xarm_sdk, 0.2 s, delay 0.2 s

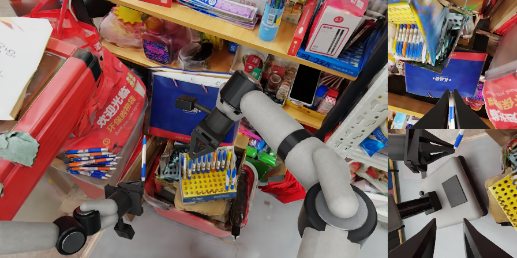R 441 -97 241, -39 50 -78, 72 -37 -59, 29. L 403 48 108, 69 -38 -61, 27 93 -26, 5. Camera 101 -82 970, 49 -1 -87, 1 -100 2
right.set_servo_cartesian([440.7, -97.2, 240.7, -142.7, -12.6, 53.6])
right.set_gripper_position(272)
left.set_servo_cartesian([402.8, 47.5, 107.5, -156.9, 48.2, -178.8])
left.set_gripper_position(48)

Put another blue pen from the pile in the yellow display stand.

right.set_servo_cartesian([433.7, -85.3, 237.0, -141.9, -12.7, 52.0])
right.set_gripper_position(282)
left.set_servo_cartesian([373.5, 19.0, 108.0, -172.5, 60.3, -219.4])
left.set_gripper_position(1)
